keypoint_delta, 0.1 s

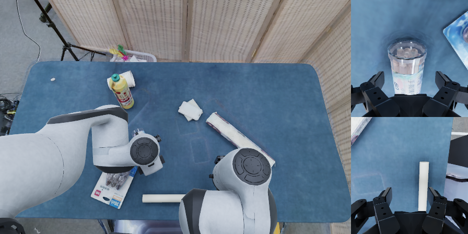R 137 722 64, 0 100 0, 1 0 -100, 60. L -134 832 215, -17 94 29, -89 -2 -45, 85. Camera 877, 0 93 37, 100 0 0

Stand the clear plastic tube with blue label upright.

R500500500500500504501501495 L501514501500501500508498504
